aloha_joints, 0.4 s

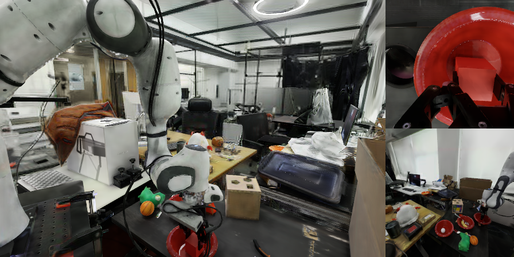R joints -17 53 1 -122 -8 175 -26, 486 -125 44, -1 1 -100, -30 95 1, 49. Camera 164 -563 564, 57 80 -21, 82 -58 1
[-0.292, 0.919, 0.011, -2.126, -0.147, 3.052, -0.458, 0.55]

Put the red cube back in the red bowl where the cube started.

[-0.288, 0.925, 0.006, -2.121, -0.148, 3.056, -0.460, 0.10]
